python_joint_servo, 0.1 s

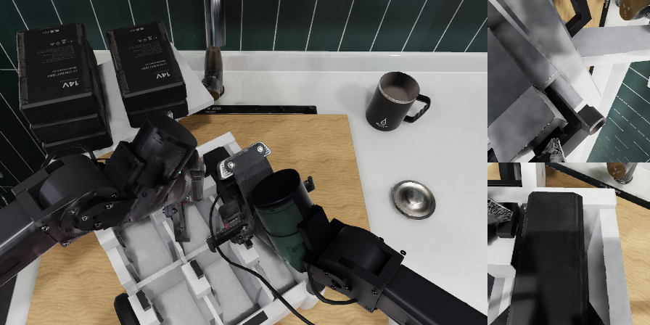R joints 46 73 63 -28 13 9, 291 -49 182, 68 41 -61, 52 -86 0, 37. L joints -51 90 95 -51 -15 -131, 317 10 218, 59 -35 -73, 79 9 60, 0. Camera 7 -26 753, 51 -5 -86, -3 -100 4
right.servo_j([0.801, 1.266, 1.102, -0.496, 0.229, 0.164])
right.gripper.move(0.037)
left.servo_j([-0.883, 1.577, 1.653, -0.898, -0.257, -2.284])
left.gripper.move(0.000)

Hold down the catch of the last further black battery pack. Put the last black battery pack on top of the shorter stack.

right.servo_j([0.806, 1.263, 1.192, -0.502, 0.253, 0.165])
right.gripper.move(0.000)
left.servo_j([-0.882, 1.594, 1.645, -0.909, -0.247, -2.280])
